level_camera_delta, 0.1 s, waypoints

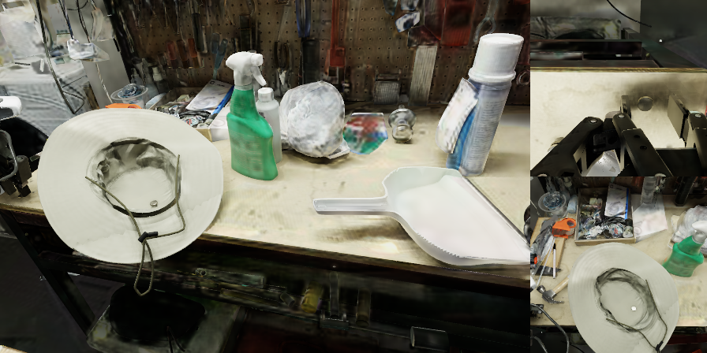R -598 412 614, 0 100 1, -96 -1 27, 40. Camera 430, -5 57 82, 100 9 0

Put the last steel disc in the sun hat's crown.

R500510499499499499499
